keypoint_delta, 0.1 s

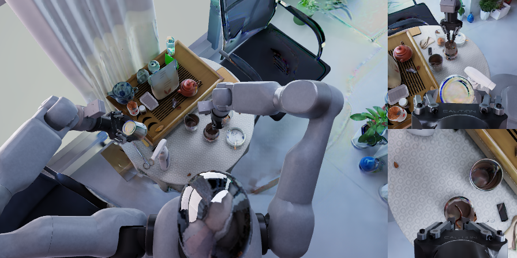R 108 1200 456, -6 100 -1, -11 0 99, 12. L -194 979 361, 56 82 15, 25 0 -97, 70. Camera 1311, 2 94 35, 100 -2 0

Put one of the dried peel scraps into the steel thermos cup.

R500531501499501513501500488 L500500500495500519505500481
